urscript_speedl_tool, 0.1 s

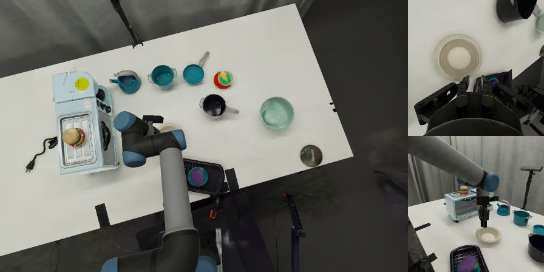R -170 1020 124, 40 90 -17, 90 -42 -12, 32. Camera 1138, 0 99 16, 100 0 0

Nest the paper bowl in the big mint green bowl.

speedl(in_tool([0.097, -0.200, -0.108, -0.53, -0.29, 0.74]), a=5)
rq_move(158)
